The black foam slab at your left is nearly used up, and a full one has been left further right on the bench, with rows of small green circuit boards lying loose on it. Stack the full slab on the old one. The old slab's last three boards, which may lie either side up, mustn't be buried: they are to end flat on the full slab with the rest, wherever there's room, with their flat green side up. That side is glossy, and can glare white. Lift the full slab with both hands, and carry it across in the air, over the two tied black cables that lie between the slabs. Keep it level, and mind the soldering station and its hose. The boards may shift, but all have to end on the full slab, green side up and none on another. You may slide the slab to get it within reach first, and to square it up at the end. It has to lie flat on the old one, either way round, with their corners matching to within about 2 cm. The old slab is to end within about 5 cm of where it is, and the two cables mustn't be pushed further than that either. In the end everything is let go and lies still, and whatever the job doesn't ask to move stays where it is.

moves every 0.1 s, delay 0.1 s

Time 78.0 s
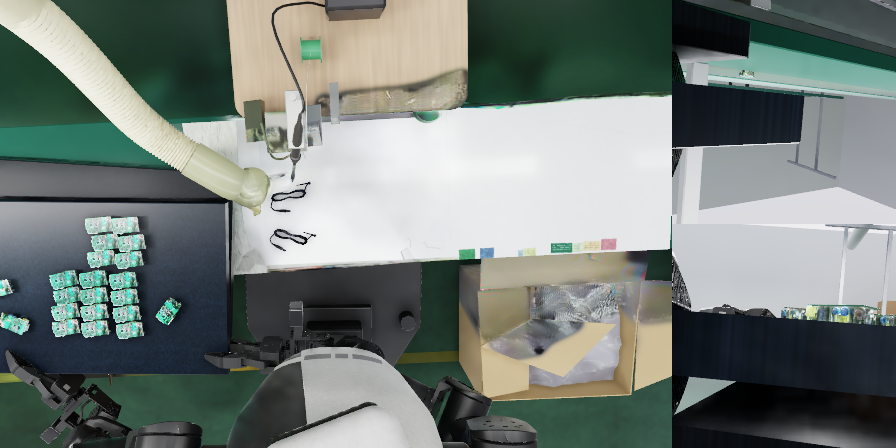C599 R425773132400500504501600509030e560722116 L315773137428496570498400492029e401707111

R500499498 L498499499
L498500499
L498500499
L498500499
L498500499
L498500499
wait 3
R500498505 L499498506500501500490
R500497510 L499496512
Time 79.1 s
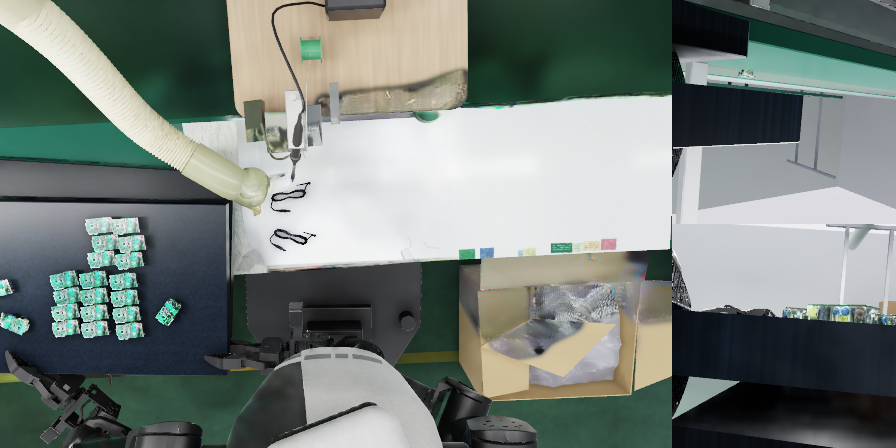C599 R425773131400500503500600509030e560722117 L315773137428496570498400492029e401706110

R500496516 L499495516500502501490
R501496520 L500494515500502501490e502487475
R501497520500502500490 L501492513501503500490e500492487
R501497522 L501496515501503500490
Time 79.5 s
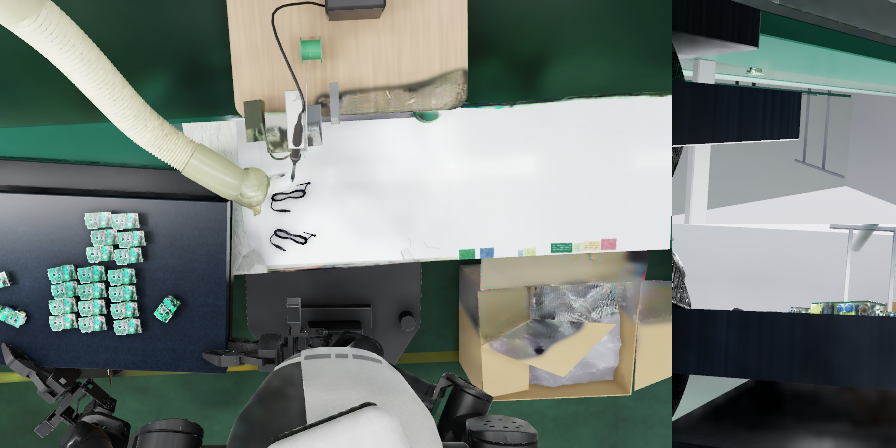C599 R425771134400500502500600509029e560723118 L314771143430495572499400492029e401703104

R502498523e505503513 L501497514501503500490
R502498525e505504515 L501498514
R501499524 L501498516500503500490
R501500523 L501498515500503500490
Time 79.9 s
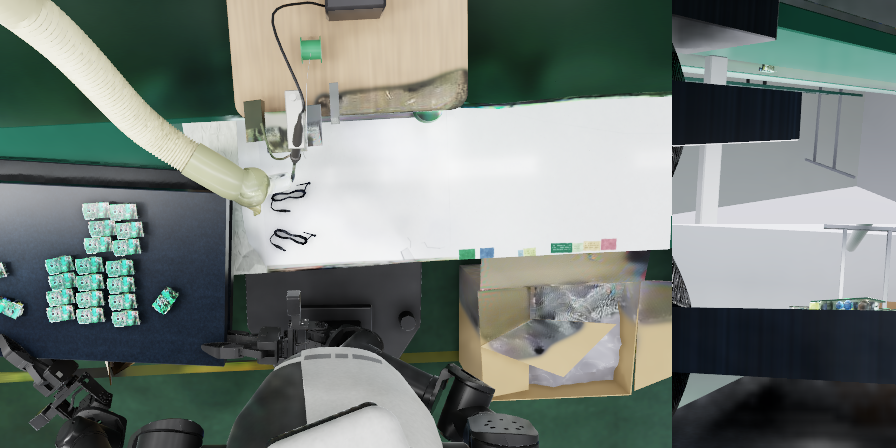C599 R425770140400500503500600508029e561723122 L314770149433495574499400491029e400702103

R502500523501503499490 L501499515499504500490
R501500524501503499490 L501500516499504500490
R502501525501503500490e502502514 L501500517500503500490
R502502525e502503515 L501501515500503500490
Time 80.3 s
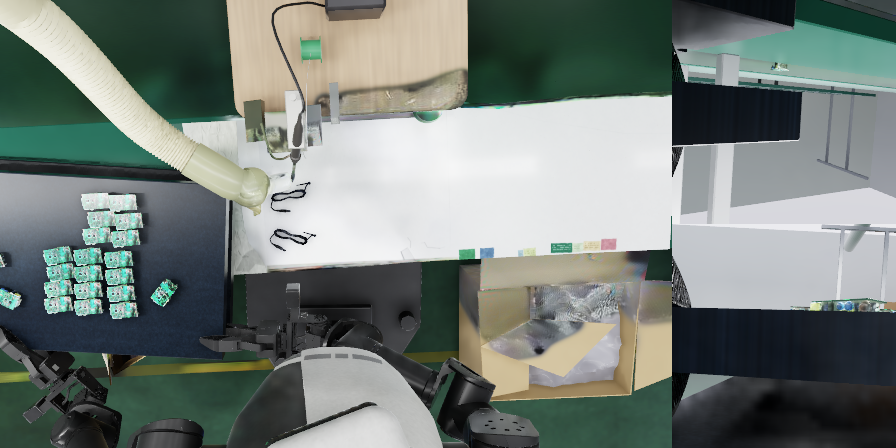C599 R424769144400500503500600508029e561724124 L314769155436495576499400492029e399701103

R503501518493502499490 L502498509491502501490
R503498513484501500490 L502497504483501501490
R503498510489501500490 L499491499487500501540
R502500510 L496490501494501501540
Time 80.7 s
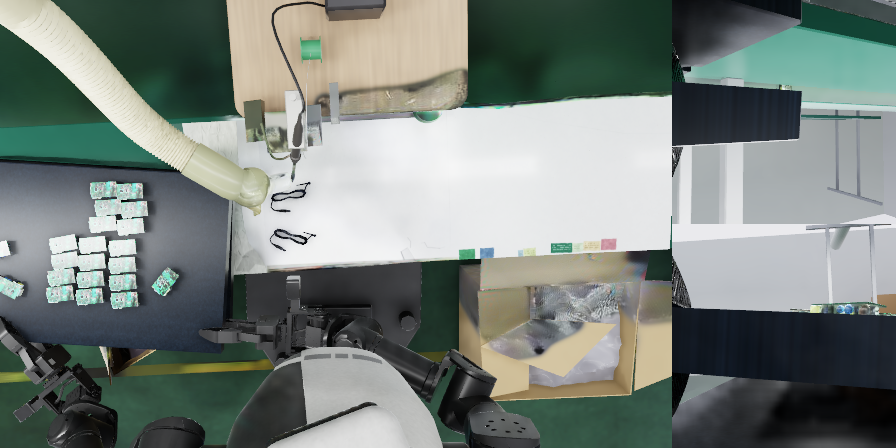C599 R424768148400499503499600493031e562724127 L313769158437506577499400507033e399695095

R502503510501502499484 L501498496496501500537
R502503509501502499483 L510506489495501499518
R502502509501502500483e503501508 L514509484495501499506
R501501507500502500483e503501509 L515510485495501499500
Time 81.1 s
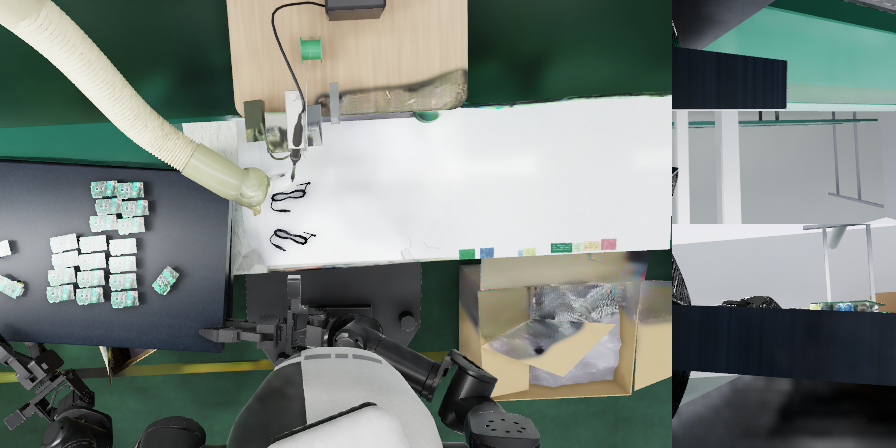C599 R425768149400500504500600494032e562724127 L313766156436507577501400510069e400691091

R500500503 L515509485496501498500
L513509488496502498500
L512509487497502499500
L513510486
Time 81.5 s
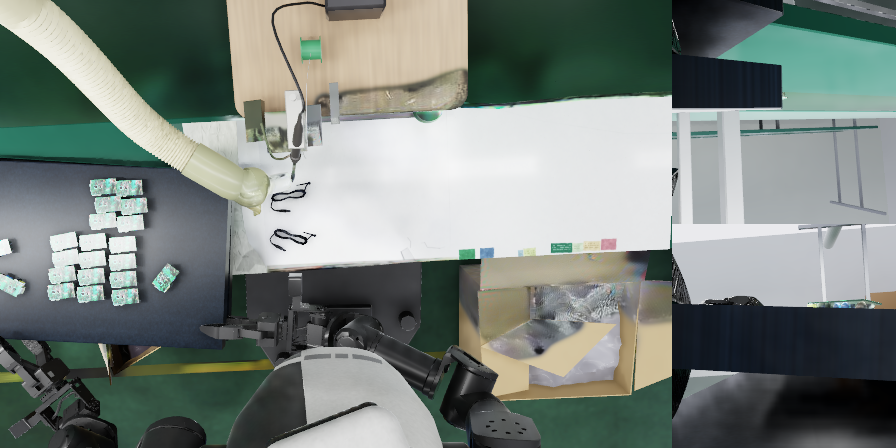C599 R425769150400500505500600494032e562725129 L316766152437508577502401512070e401689088

L514513483497501498500
L514514483497501498500
Re503501507 L514513483497501498500
Re503501508 L514514483497501498500
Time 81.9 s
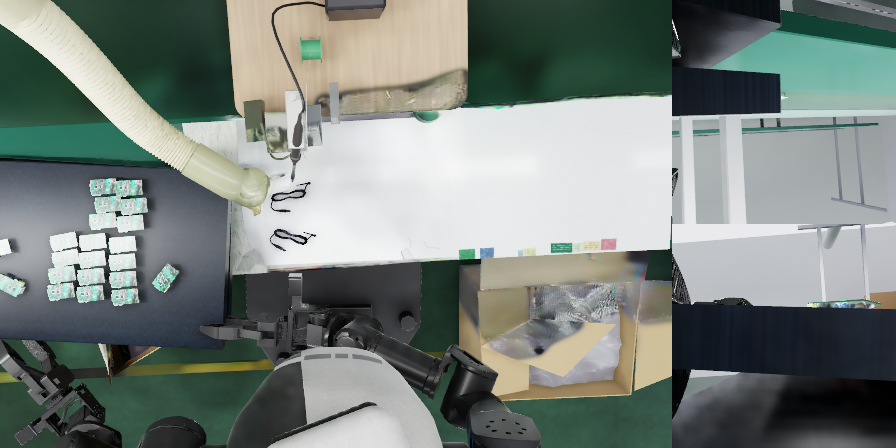C599 R425768150400500506500600494031e563725130 L318768147436508577502401512070e402689087

L514513485498501498500
R500502499502500499490 L509517490498501498522
R499505498505500497490 L506522495498501498522
R499506498505500496490 L504523498497501498518
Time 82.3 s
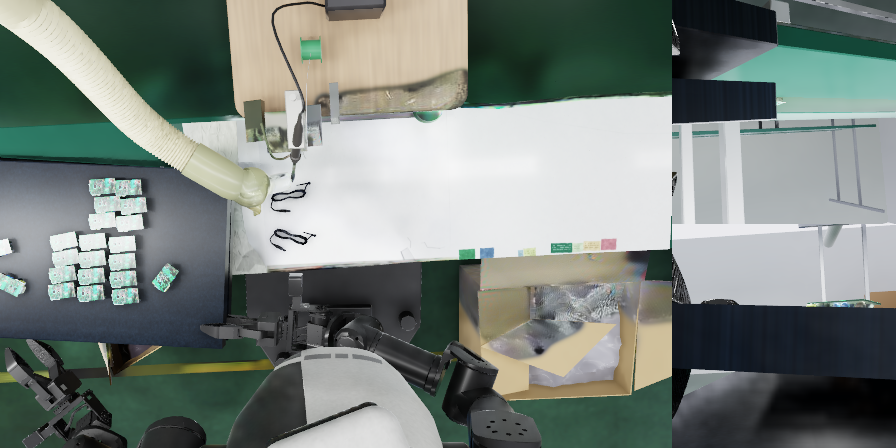C599 R425769150400501506501600497031e563725131 L319770143436508576502401512080e403691088

R500505499504500497490 L505522499497501498507
R500504499504500498490 L506522500498502498500
R500504499504500497490 L507523500498502498500
R500504499503500497490 L507524500497501498500
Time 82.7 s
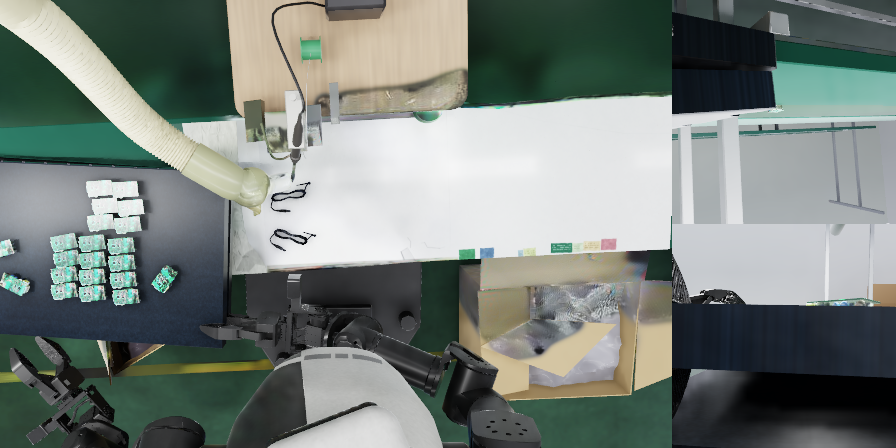C599 R425771150400505505505600503031e563725131 L319776143436508576502401512092e402696094

R501504500503500498490 L508524501497501498500
R501506500504500497490e503500508 L508524502498502498500
R501506500503500497490e503501508 L507520501498502498500
R501504500 L507515506497501498500
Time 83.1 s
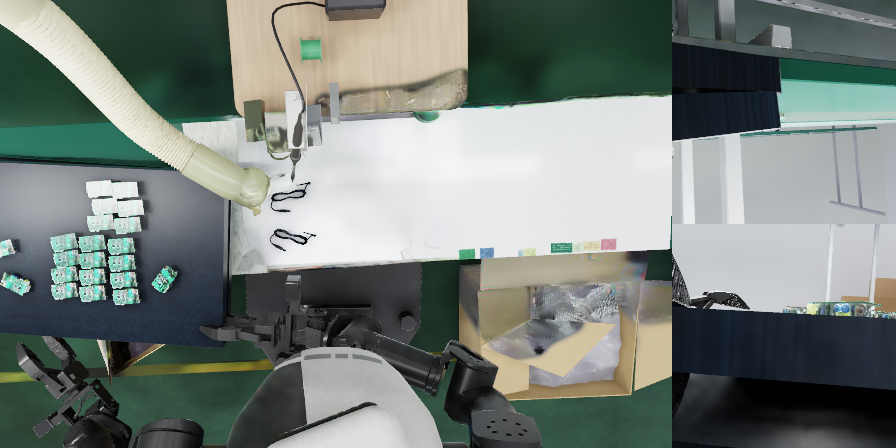C599 R424772150400508506508599507031e564725131 L319781144436508577502401512092e402702102

R501503500 L508511510497501498500
R502502500 L509509513499502498500
R502502501 L508508513
R501503501 L509509514498501498500e503498494
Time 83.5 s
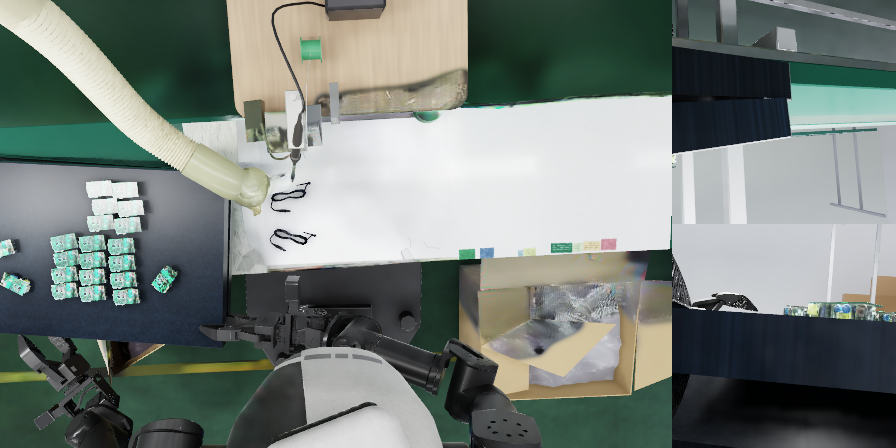C599 R424772149400508505509599508031e564725132 L319783148436509576502401513092e402703103

R501503501 L509508512498501498500
R501502500 L509508506498502498462
L507507500498502498462
L507508498498501498467
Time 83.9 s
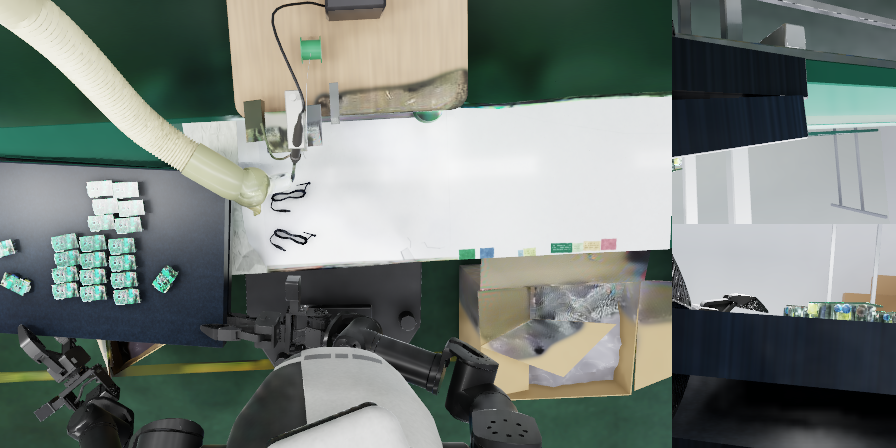C599 R424772150401509506509599508032e564725133 L320784152436510577501401513070e402703102

L506506499499501499484
R500500499500500501485 L505506498498501499490
R500500499500500501485 L505506498498501499490
R499499500500500500485 L504506498498501499490
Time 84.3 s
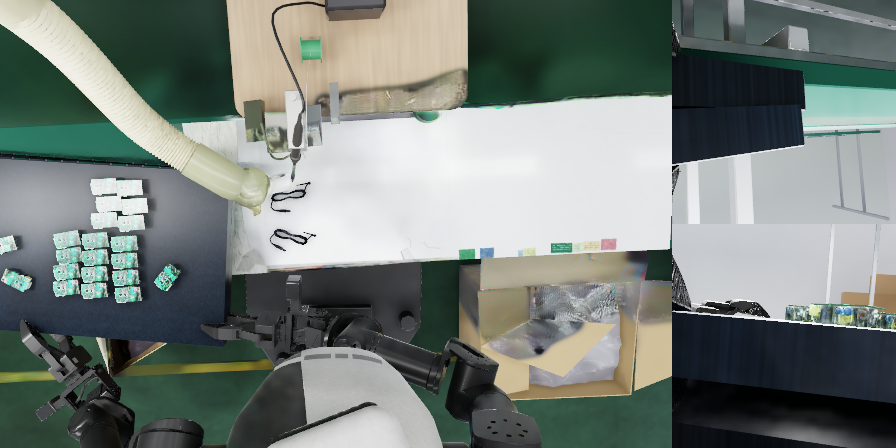C599 R425773150401509506509599508030e564725133 L320784153437509577501401513065e402703102

R500500500495500494521 L503505498
R502501501489501488521 L503504499
R508500502492502487522 L503503499
R513501501497501488512 L502502500
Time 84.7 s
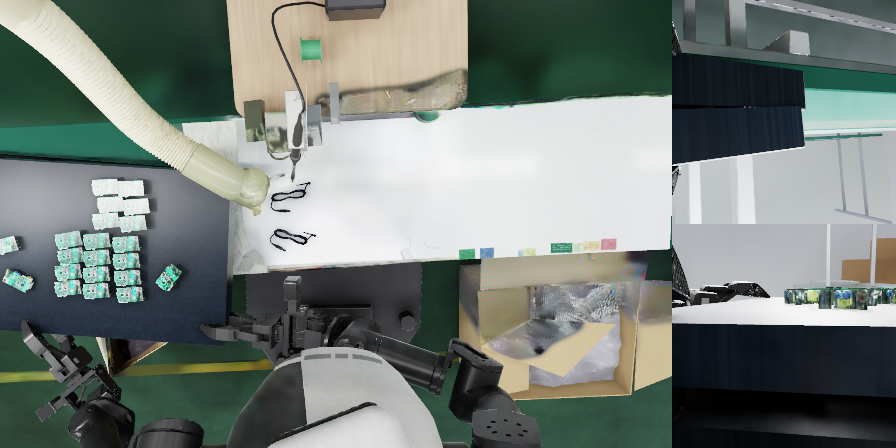C599 R425774150402521505521598500047e567724132 L321785152437511577501401514066e402703102

R514502500499500489506e516497501
R508500500499500494500e509499503
R508498499499500497500
R511499499499500496500
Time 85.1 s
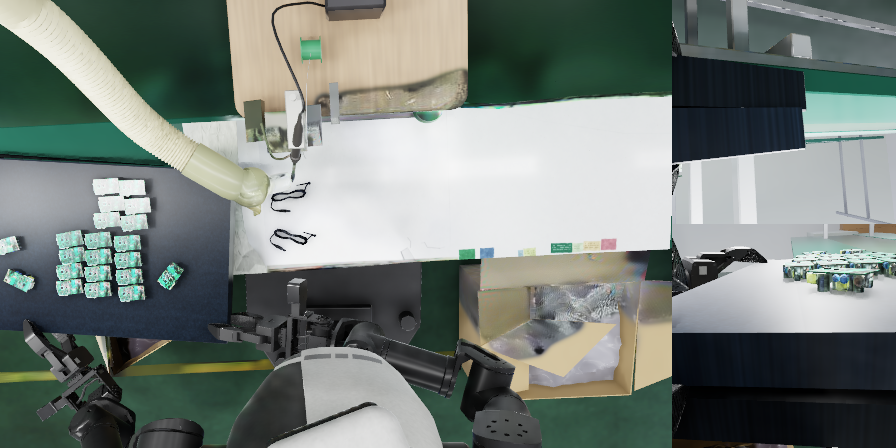C599 R430776150406534505534594498057e572724132 L321785152437511577500401515065e402703102

R514499498499500496500
R514499498499500496500
R513499499499500496500
R514499498 L500499500501500500529
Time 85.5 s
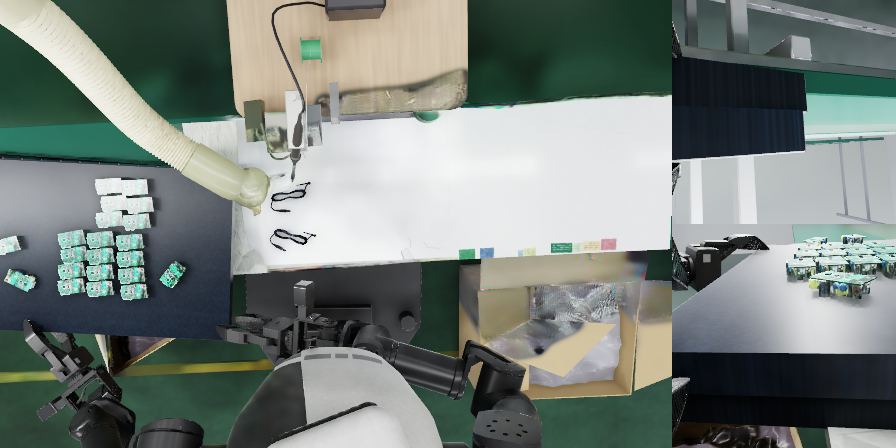C599 R435775149408540505540592498057e577722131 L321786152437512577500401515064e402703101

R516501496 L499497501501500500529
R512501496 L499498501500500500523
R507502493 L499499496500500500509
R504503490 L498499490
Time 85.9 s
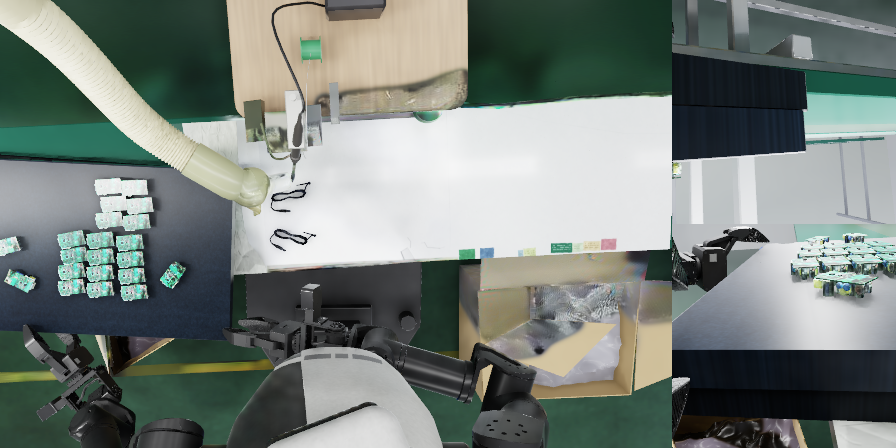C599 R439773148409541504541591498057e581721130 L321785152437511577500401515091e402703101

R504504486 L499500488
R504504486 L500500490
R504504487 L500500491
R503504488 L500501491
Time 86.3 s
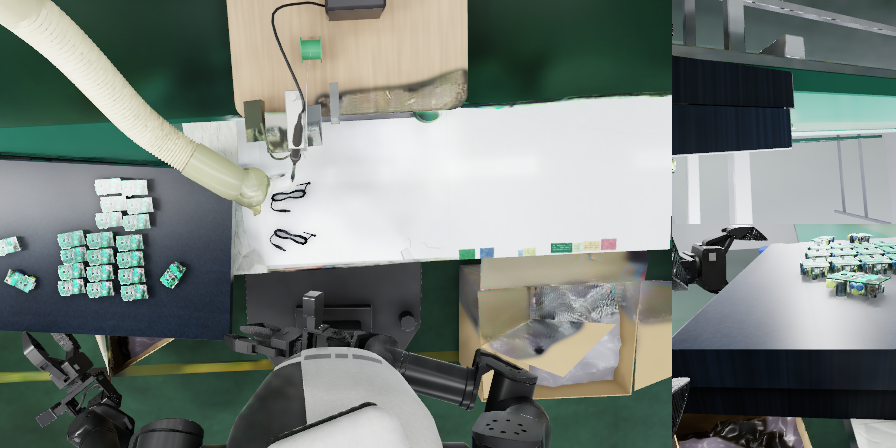C599 R440773144409541505541591498057e582720128 L321784147437511577500401514092e402703102

R503504489 L500501493
R503504490 L501501494
R503504491 L500501494
R503504492 L500501495
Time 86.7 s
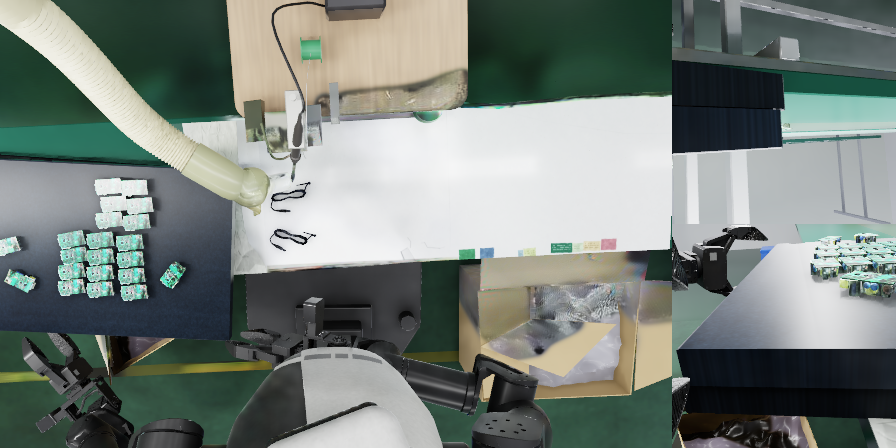C599 R440773141409541505541591498057e582720126 L321784145437511577500401514092e402703103

R503504493 L500501496
R503504493 L501501496
R503504493 L501501496
R503504494 L500500497
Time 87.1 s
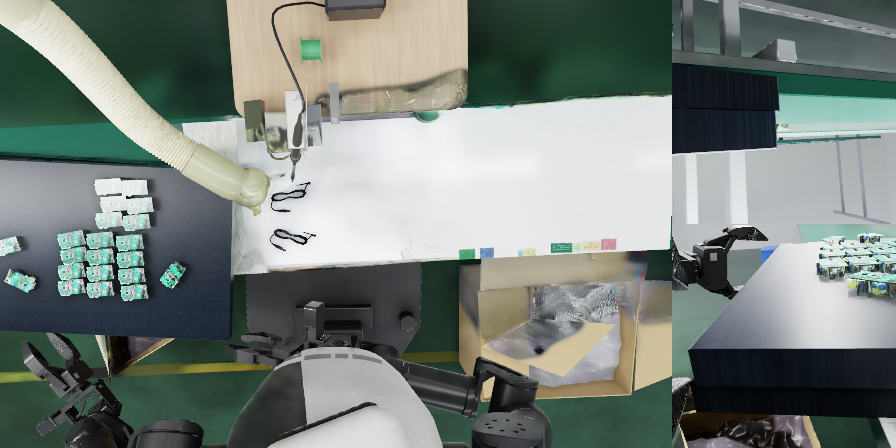C599 R441773139409541505541591498057e582720125 L320784143437511577500401514092e401704104

R503504495 L500500497
R502498496e502498493 L501495499
R502492497e503497492 L501489500
R502495500 L501490499
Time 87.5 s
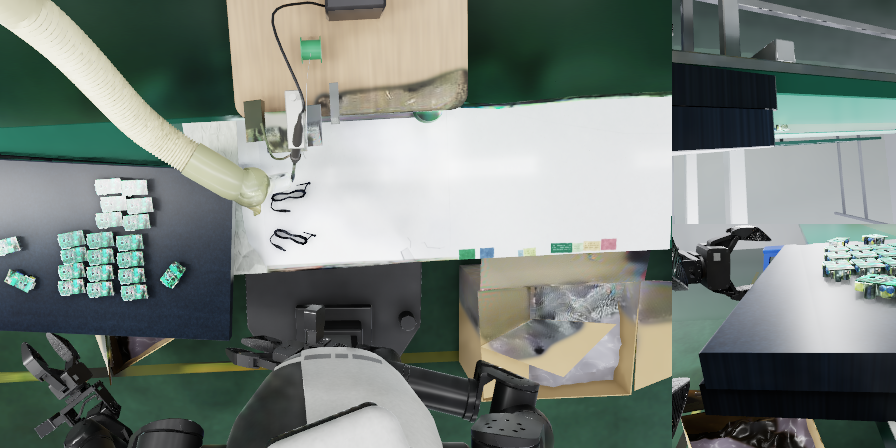C599 R441771137409541504541591498057e583719124 L320783142437512577500401515092e401703102

R503502501 L501496499
R503506499
R503506499
R502505499
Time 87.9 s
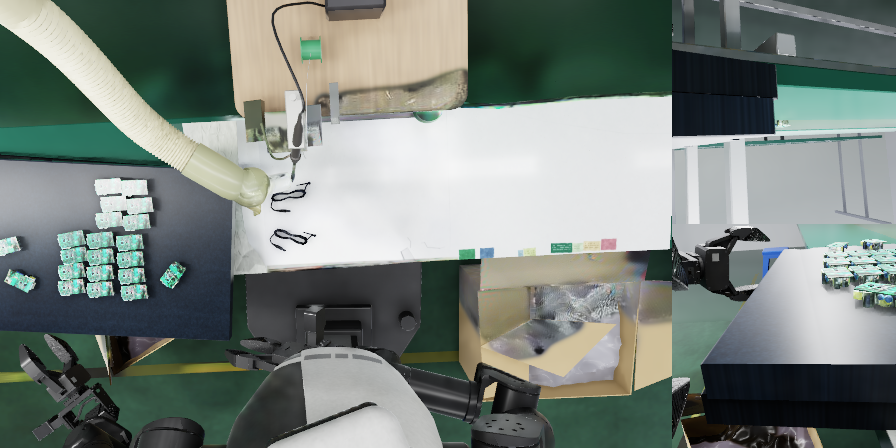C599 R441770137409541504541591498057e583719123 L321781142438511577500401515092e402700098

R502503500
hold
hold
hold
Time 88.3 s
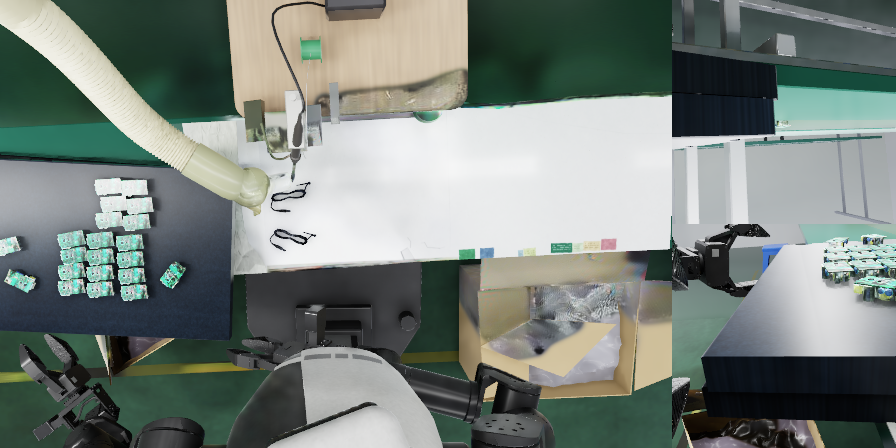C599 R441770137409542504542591498057e583719123 L321781142437511577500401515092e402700098

hold
hold
hold
hold
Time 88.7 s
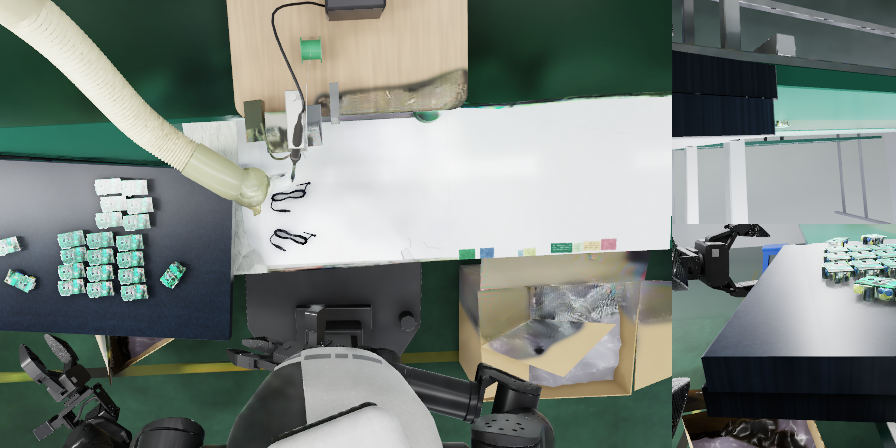C599 R441770137409542504542591498057e583719123 L321781142437511577500401515092e402700098

hold
hold
hold
hold
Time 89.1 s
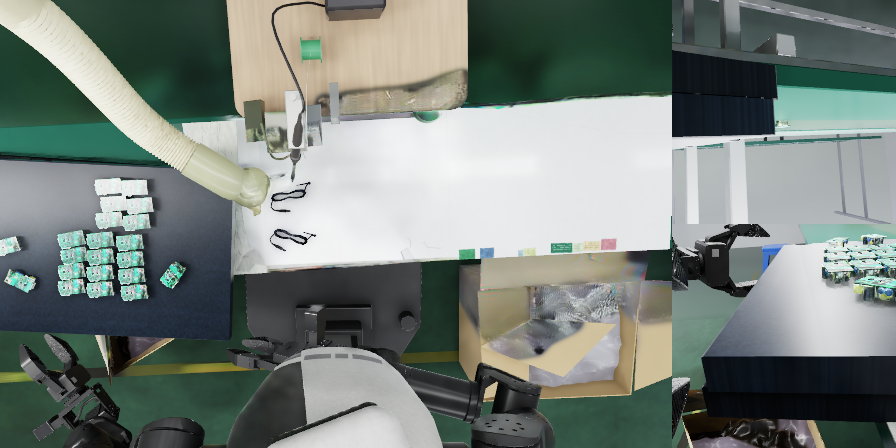C599 R441770137409542504542591497057e583719123 L321781142437511577500401515092e402700098

hold
hold
hold
hold
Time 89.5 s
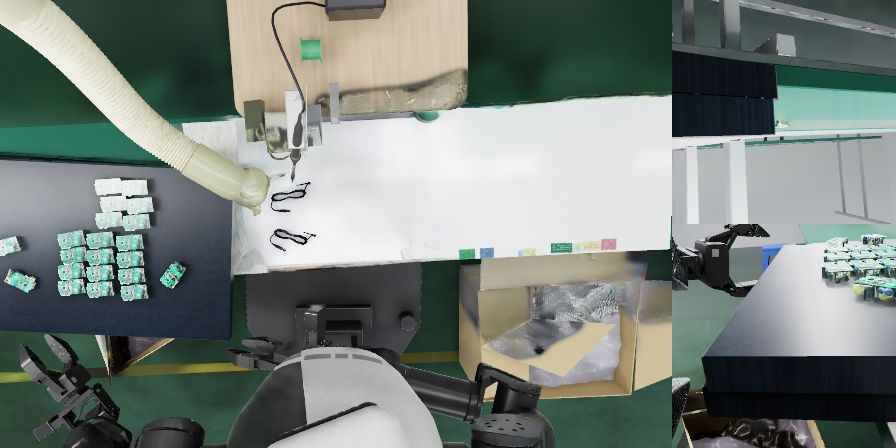C599 R441770137409542504542591497057e583719123 L321781142437511577500401515092e402700098

done
